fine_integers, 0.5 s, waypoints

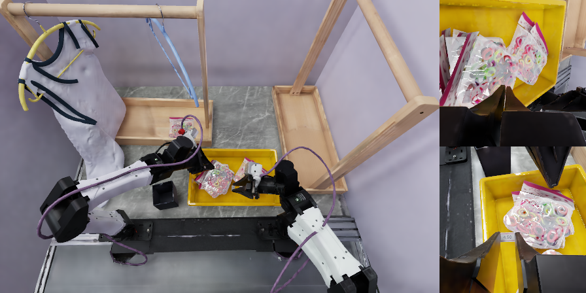R 130 -111 149, 16 95 -26, 99 -17 -2, 19. L 221 -19 137, 42 -66 -63, -6 -71 70, 3. Camera -123 -39 936, 47 -2 -88, -1 -100 1
13011,-11143,14873,-15473,-12870,-11688,1937,22085,-1857,13738,23051,1384,5318,276

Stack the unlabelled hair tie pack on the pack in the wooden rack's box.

13237,-11220,14805,-15461,-12791,-11908,840,20268,537,13094,27575,-5369,5030,272
